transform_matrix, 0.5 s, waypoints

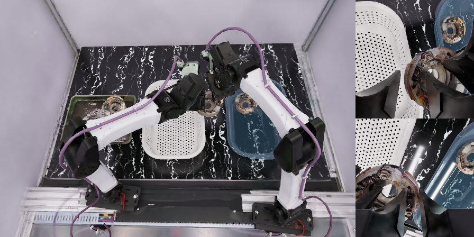R 352 -41 201, 35 27 -89, 52 -85 -5, 20. L 333 27 200, 75 -23 -62, -9 -96 26, 40. Camera -161 -2 973, 47 10 -88, 13 -99 -4
right matrix: 0.776 0.521 0.355 0.352 0.448 -0.852 0.272 -0.041 0.444 -0.052 -0.895 0.201; gripper: 0.020
left matrix: 0.655 -0.087 0.751 0.333 0.138 -0.963 -0.232 0.027 0.743 0.256 -0.619 0.200; gripper: 0.040

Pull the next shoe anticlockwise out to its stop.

right matrix: 0.778 0.523 0.349 0.352 0.452 -0.851 0.269 -0.041 0.437 -0.052 -0.898 0.199; gripper: 0.000
left matrix: 0.650 -0.093 0.755 0.332 0.133 -0.963 -0.233 0.028 0.749 0.251 -0.614 0.200; gripper: 0.000
